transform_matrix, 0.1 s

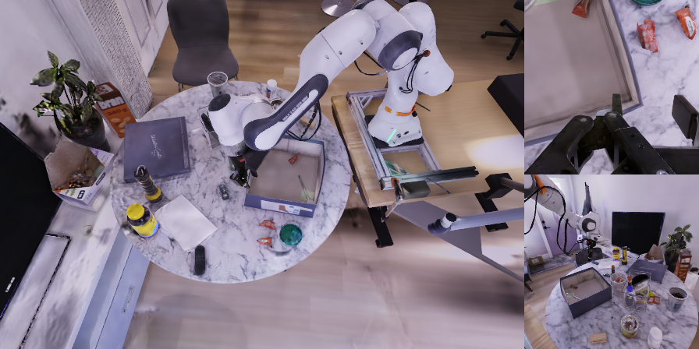R 603 240 204, -21 17 -96, 60 80 1, 51. Camera 639 800 1136, -7 -53 -85, -99 13 0
matrix: -0.772 0.602 -0.205 0.603 0.578 0.799 0.167 0.240 0.265 0.011 -0.964 0.204; gripper: 0.051

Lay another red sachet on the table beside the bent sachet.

matrix: -0.939 0.173 -0.298 0.536 0.170 0.985 0.037 0.184 0.300 -0.015 -0.954 0.209
